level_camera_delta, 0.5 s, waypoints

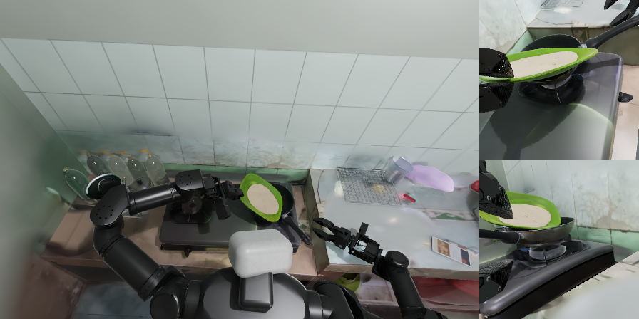R 394 1033 461, -74 30 61, 14 94 -29, 59. L 32 928 554, 55 78 29, -78 61 -15, 4. Camera 1310, 2 76 64, 100 -3 0

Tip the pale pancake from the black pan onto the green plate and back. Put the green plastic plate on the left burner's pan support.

R500499501500500500501 L523476506497500515496
